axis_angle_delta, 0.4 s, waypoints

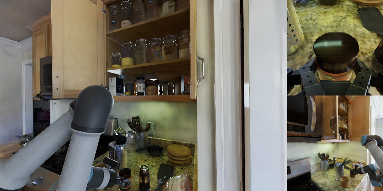R 496 -133 57, 82 -12 -56, -15 -99 0, 62. Camera -29 -500 518, 91 42 0, 42 -91 -1

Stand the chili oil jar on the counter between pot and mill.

position: 0.0 0.0 -0.6; rotation: 0.03 0.03 -1.00 0.4; gripper: 8.5
